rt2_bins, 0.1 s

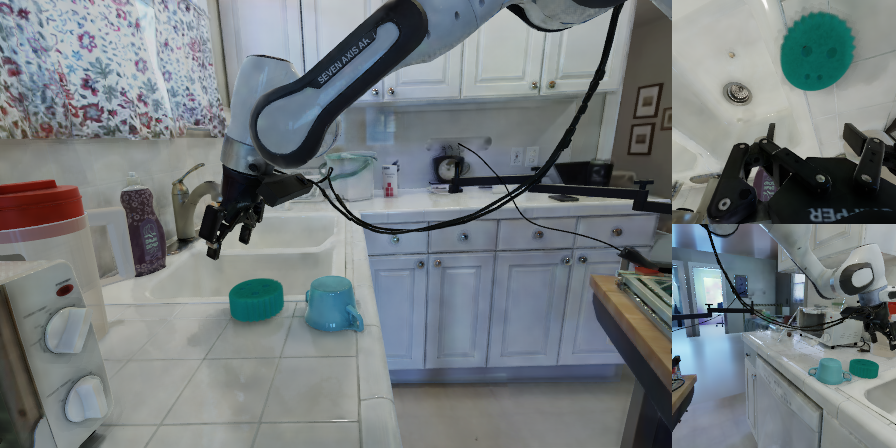R 822 95 108, 36 -2 -93, 3 100 -1, 88. Camera 425 588 305, 33 -91 -25, -94 -33 -4

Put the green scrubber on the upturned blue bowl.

0 128 128 128 127 128 128 0
